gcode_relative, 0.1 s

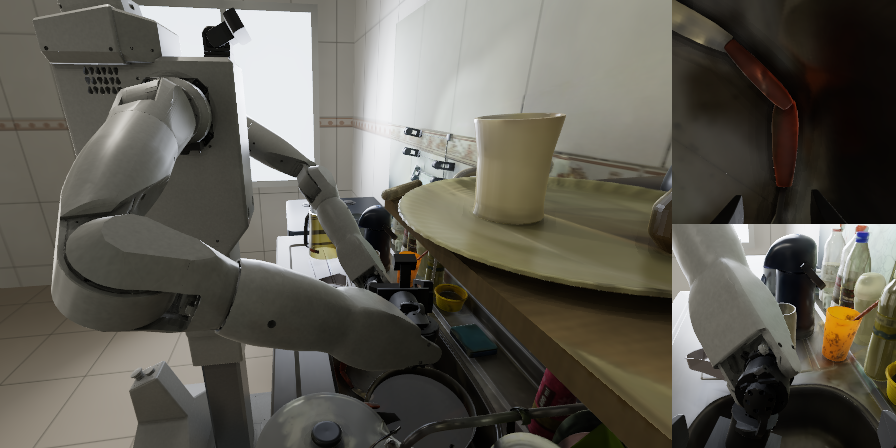R 482 -330 400, 13 99 -9, 99 -13 0, 89. L 423 -167 97, -29 0 -96, -92 28 28, 32. Camera 260 -955 784, 13 93 -34, 99 -14 0

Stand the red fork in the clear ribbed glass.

T1 G91 G1 X0.0 Y0.0 Z0.0 A0.0 B0.0 C0.0 S90.0
T2 G91 G1 X-2.0 Y0.9 Z-4.5 A0.1 B0.5 C0.0 S33.4
